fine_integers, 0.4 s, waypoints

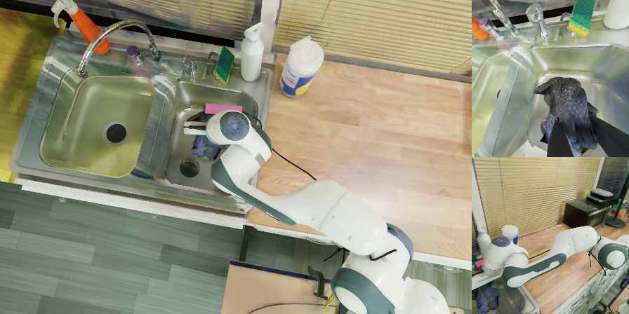R 560 641 47, 19 28 -94, 18 -95 -25, 28. Camera 303 504 986, 19 3 -98, 17 -99 0
55967,64113,4707,-28424,-2217,-3105,2841

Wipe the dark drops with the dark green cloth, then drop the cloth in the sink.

57086,65621,-5438,-28401,-2071,-3892,0
